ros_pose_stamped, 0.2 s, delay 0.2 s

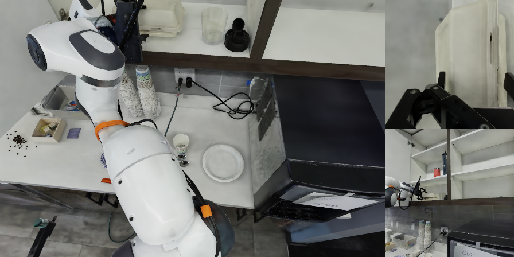R 745 266 720, 90 -34 -29, -31 0 -95, 76. Camera 138 42 1080, 54 6 -84, 12 -99 0
pose: {position: {x: 0.7450, y: 0.2658, z: 0.7202}, orientation: {x: -0.494, y: 0.633, z: -0.508, w: 0.312}}
gripper: {position: 0.0761}

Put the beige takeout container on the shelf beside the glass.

pose: {position: {x: 0.7219, y: 0.2749, z: 0.7273}, orientation: {x: -0.494, y: 0.633, z: -0.508, w: 0.312}}
gripper: {position: 0.0807}
